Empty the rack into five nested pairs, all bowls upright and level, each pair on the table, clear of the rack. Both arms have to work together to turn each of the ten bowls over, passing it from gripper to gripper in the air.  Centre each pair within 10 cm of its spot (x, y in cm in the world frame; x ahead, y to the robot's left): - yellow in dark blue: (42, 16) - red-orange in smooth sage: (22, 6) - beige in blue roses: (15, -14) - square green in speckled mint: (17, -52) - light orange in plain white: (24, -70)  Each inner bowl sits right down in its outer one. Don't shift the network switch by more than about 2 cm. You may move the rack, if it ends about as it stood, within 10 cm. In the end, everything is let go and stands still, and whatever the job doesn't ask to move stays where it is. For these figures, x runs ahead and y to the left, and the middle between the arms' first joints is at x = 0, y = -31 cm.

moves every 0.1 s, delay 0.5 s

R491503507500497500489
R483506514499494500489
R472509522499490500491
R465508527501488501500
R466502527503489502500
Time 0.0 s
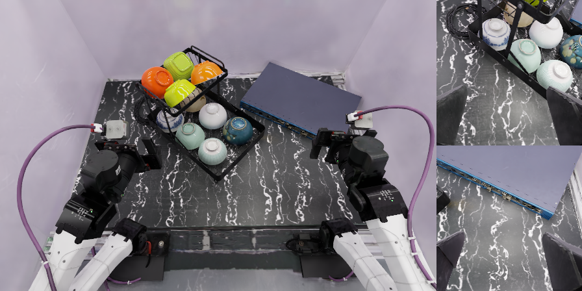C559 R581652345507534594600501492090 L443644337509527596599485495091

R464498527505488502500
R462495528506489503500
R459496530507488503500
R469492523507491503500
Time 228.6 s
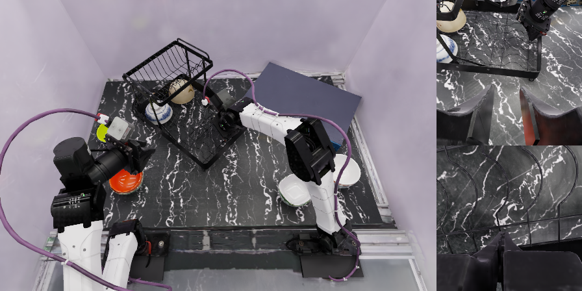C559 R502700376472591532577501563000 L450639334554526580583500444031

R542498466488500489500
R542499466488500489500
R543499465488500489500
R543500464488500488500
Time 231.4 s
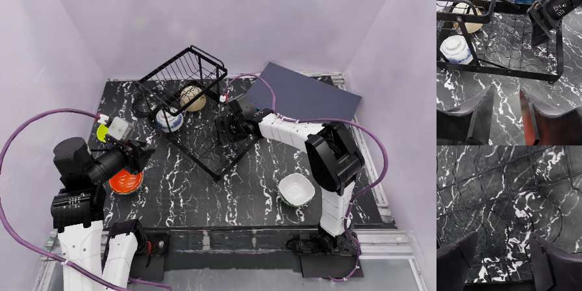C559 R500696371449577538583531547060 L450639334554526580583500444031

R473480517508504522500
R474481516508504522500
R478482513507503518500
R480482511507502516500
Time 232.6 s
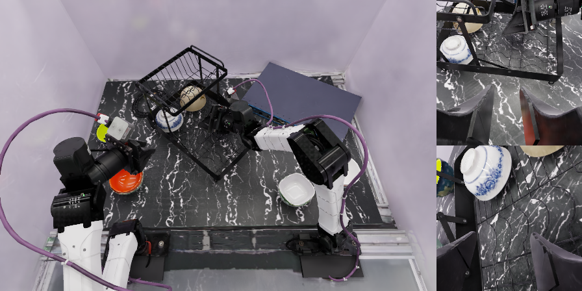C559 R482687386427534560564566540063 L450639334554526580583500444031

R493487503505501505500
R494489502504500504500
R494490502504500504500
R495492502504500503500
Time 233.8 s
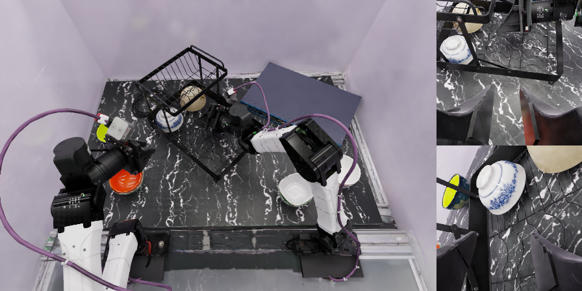C559 R478684387425522563557571542063 L450639334554526580583500444031

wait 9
R491501504501500500500
R483504507502501500500
R479509511503501501500
R479517512
R481518514502500501500
R483513517503501502500
R483507518504501504500
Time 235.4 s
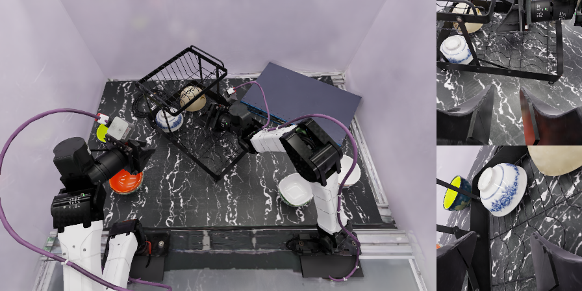C559 R477683389425520563556571543063 L450639334554526580583500444030

R482503516505501505500
R481500515506500505500
R482500513506500505500
R487499509505500505500
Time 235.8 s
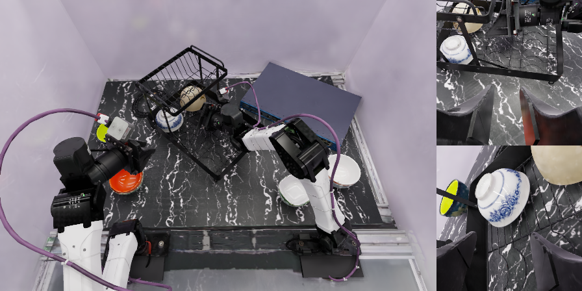C559 R470687392425519563556570544063 L450639334554526580583500444030

R490498507504501505500
R491498506504501504500
R490496507504501505500
R491497505503500504500
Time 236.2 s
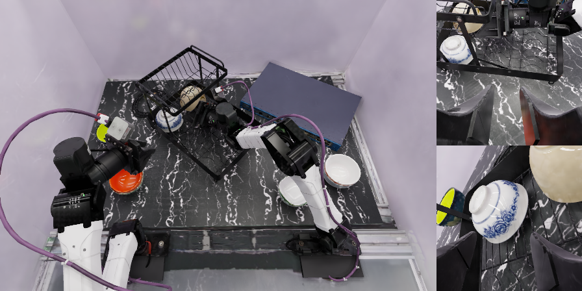C559 R465689398425515564554570547063 L450639334554526580583500444030

R492499505503500504500
R493500505503500504500
R492500505504500505500
R494501503503500504500
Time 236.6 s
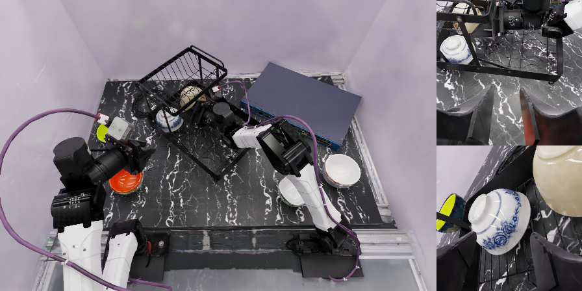C559 R462689401425511565552570549063 L450639334554526580583500444030

R496500501502500503500
R497499499501500503500
R497497499501500503500
R498497499
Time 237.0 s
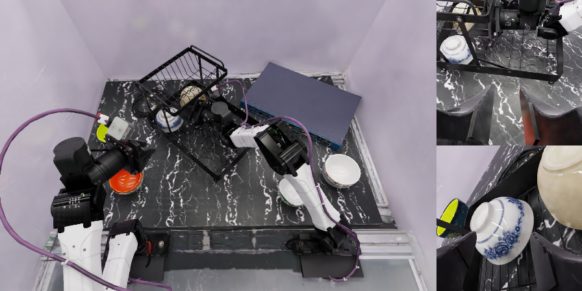C559 R460689403424507565550570551063 L450639334554526580583500444030

R498498499
R498499499
R499501499
R499502499
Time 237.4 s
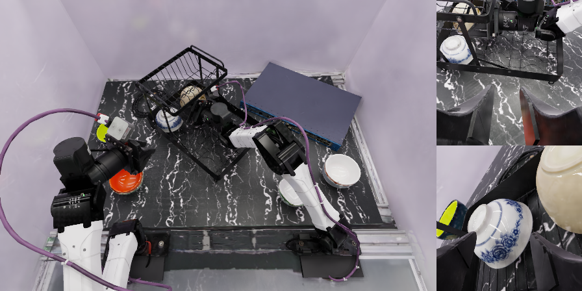C559 R459690404424505565549570551063 L450639334554526580583500444030

hold
hold
hold
hold
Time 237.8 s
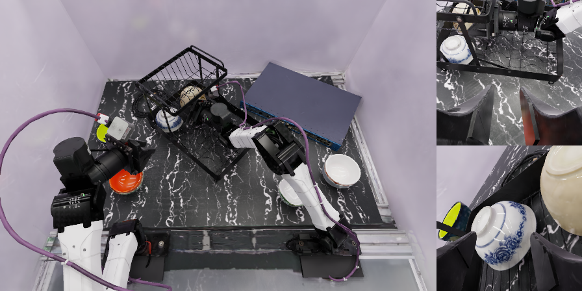C559 R459689403424503565548571552063 L450639334554526580583500444030

hold
R498499502501500501500
R496498504502501503500
R493498506504501503500
